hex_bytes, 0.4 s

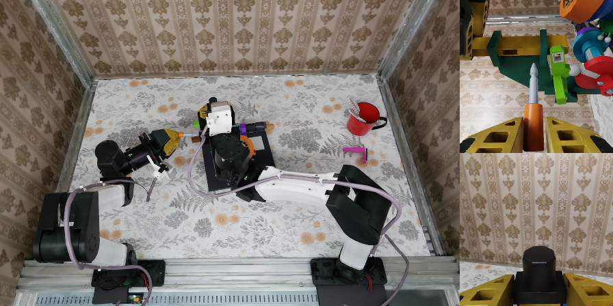R -56 662 514, -19 -6 98, 98 -1 19, 34. L -170 753 487, 84 -2 54, 2 100 2, 14. Camera 965, -2 87 50, 100 2 0

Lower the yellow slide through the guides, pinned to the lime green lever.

7F67F57FD800800800A5A8138F286A7D05E67DAEC5
